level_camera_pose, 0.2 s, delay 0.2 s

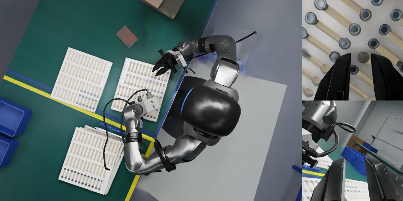R 19 940 136, -70 -30 -65, -47 -50 73, 17. L -21 1068 0, 31 94 12, 35 0 -94, 18. Camera 1099, 0 100 3, 100 0 0
R505735284430470435453450573017 L495767250531594512535500406018

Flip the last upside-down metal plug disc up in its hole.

R505735284430470435453450573018 L495768250531594511535500406018
